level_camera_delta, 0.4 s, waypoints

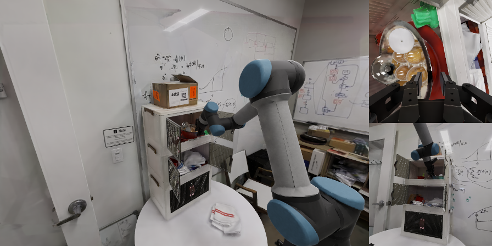R 90 386 1012, -23 76 61, 27 65 -71, 30. Camera 1016, 0 30 95, 100 1 0

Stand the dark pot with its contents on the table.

R496510511500500500501
